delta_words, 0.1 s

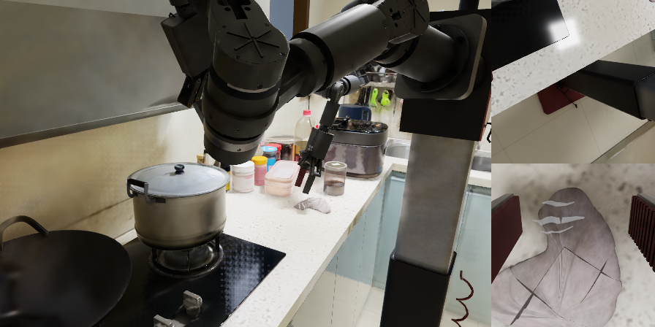R 205 486 1189, -31 95 -9, -27 1 96, 60. L -42 131 723, 23 86 46, 71 -47 52, 86. Camera 529, 0 31 95, 100 0 0

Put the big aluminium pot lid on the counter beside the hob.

R right 0 tipaway 0 open 2 L left 14 down 15 away 20 tipaway 5 cw 3 tipleft 2
